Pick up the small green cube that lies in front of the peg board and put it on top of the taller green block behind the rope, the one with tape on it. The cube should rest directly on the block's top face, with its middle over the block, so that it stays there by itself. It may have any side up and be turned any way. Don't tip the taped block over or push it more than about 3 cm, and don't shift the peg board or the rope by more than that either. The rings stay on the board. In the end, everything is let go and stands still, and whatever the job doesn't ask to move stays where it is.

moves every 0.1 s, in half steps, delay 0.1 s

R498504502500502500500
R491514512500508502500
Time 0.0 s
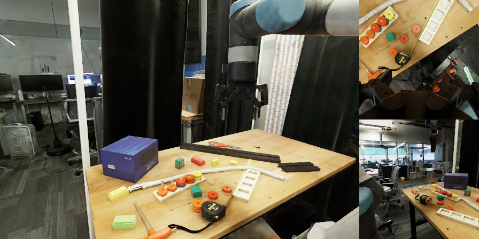C514 R544537384501600498600499491085

R483530523500520504500
R470550537498532508500
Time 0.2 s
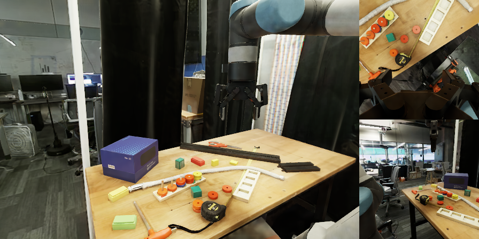C514 R543537385500600498599500490085

R459574548495544510500
R447594557495556512500
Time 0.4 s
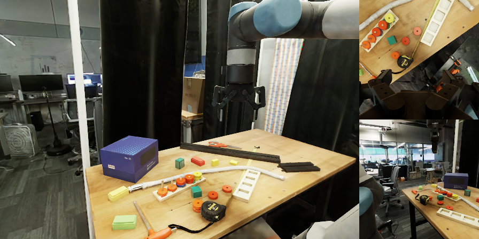C514 R542539387499600498599501484085

R439614563493566516500
R433628565491576516500
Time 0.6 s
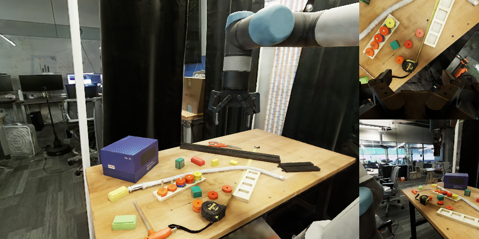C514 R539544391496600498596503473085

R429642562487582517500
R425650556485586519500
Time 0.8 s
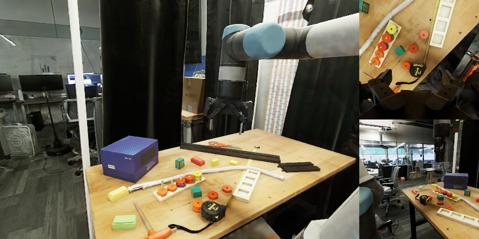C514 R535551395492600497591506459085

R425654548481588519500
R426656538479588519500
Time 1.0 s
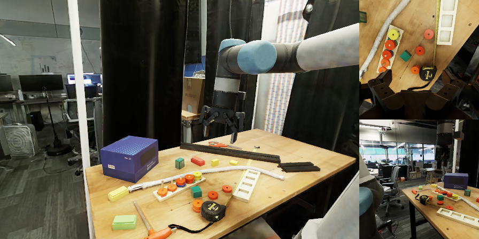C514 R531560399488599497582508443085

R430652528477588517500
R435646519477584517500
